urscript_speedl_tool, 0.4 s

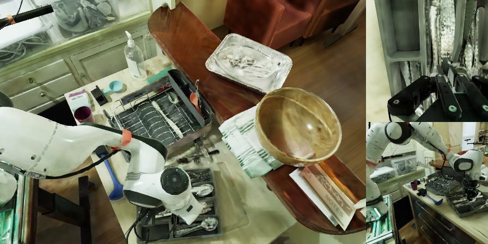R -26 898 160, -3 100 -1, -5 0 100, 14. Camera 960, 0 86 50, 100 -1 0

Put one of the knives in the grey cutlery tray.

speedl(in_tool([0.001, 0.000, 0.025, -0.01, 0.01, -0.01]), a=5)
rq_move(254)
